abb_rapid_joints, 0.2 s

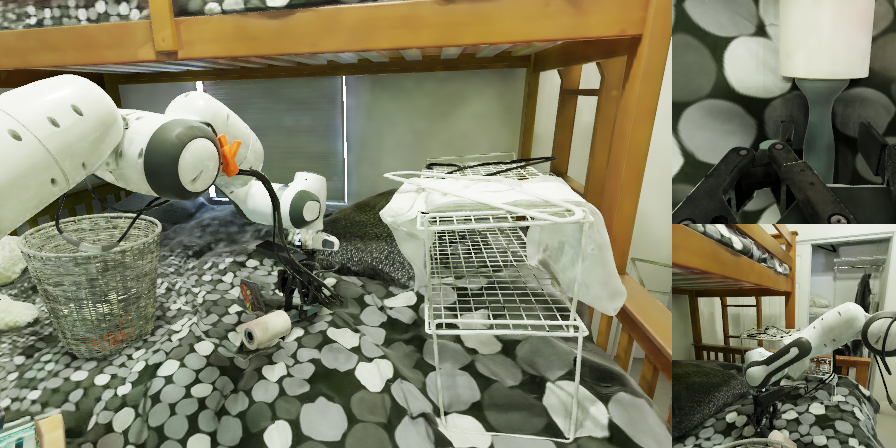R joints 25 63 7 -64 -4 115 17, 601 360 41, -22 -6 -97, -24 97 0, 53. Camera 193 -470 560, 52 80 -30, 83 -55 -4
MoveAbsJ [24.9,62.8,7.4,-64.0,-4.3,115.3,16.6], vmax, fine, tool0;
g_MoveTo 52.5;

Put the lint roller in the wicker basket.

MoveAbsJ [24.9,64.8,7.3,-62.0,-4.7,116.5,15.6], vmax, fine, tool0;
g_MoveTo 52.7;
